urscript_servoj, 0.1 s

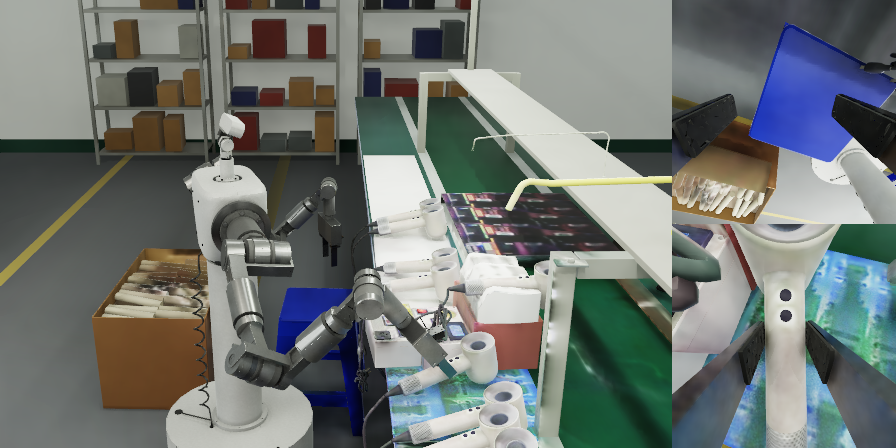R joints 80 -18 -24 -84 76 105 -23, 333 -846 60, 63 -1 -78, 0 -100 1, 38. L joints -118 -87 105 -109 -12 135 -21, 477 431 -194, 2 1 -100, 1 -100 -1, 94. Torso joints 0. Base. Camera -383 -2151 947, 30 89 -34, 95 -32 0
servoj([1.4036, -0.3159, -0.4153, -1.4715, 1.3211, 1.8264, -0.4092]) # right
rq_move(152) # right
servoj([-2.0653, -1.5258, 1.8309, -1.9040, -0.2028, 2.3532, -0.3677]) # left
rq_move(0) # left
set_torso([0.000])
set_base([0.000, 0.000, 0.0000])

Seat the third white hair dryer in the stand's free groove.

servoj([1.4015, -0.2559, -0.4012, -1.4391, 1.3369, 1.8563, -0.3681]) # right
rq_move(255) # right
set_base([0.000, 0.000, -0.0001])
